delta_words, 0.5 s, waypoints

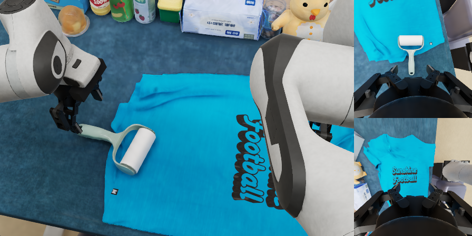R 233 746 398, -1 100 -3, -21 -3 -98, 85. L -198 935 542, 22 97 -10, -42 0 -91, 85. Camera 1055, 0 87 49, 100 0 0

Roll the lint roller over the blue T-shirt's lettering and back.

R right 0 L left 1 down 1 away 2 tipaway 0 open 1
